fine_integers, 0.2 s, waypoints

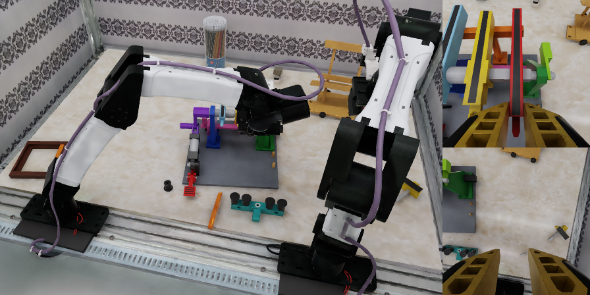R 235 -335 248, 41 7 -91, 18 -98 0, 29. L 289 -102 132, 71 10 -70, 15 -99 0, 14. Camera -433 -181 755, 69 17 -70, 23 -97 -1
23536,-33472,24816,-30253,-2685,-6576,2927,28867,-10224,13193,-28366,-2163,-11975,1380

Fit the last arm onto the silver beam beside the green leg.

23534,-33471,24815,-30242,-2667,-6576,2932,29979,-10030,13570,-28324,-2215,-12028,0
